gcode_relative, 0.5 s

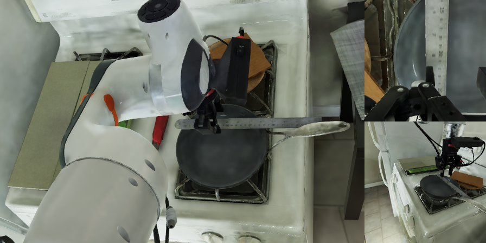R 559 -104 130, -2 -5 -100, -98 21 1, 49. Camera 109 -230 901, 50 22 -84, -5 -96 -28

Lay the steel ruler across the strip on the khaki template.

G91 G1 X1.2 Y-33.0 Z-1.3 A0.4 B0.0 C0.2 S43.6
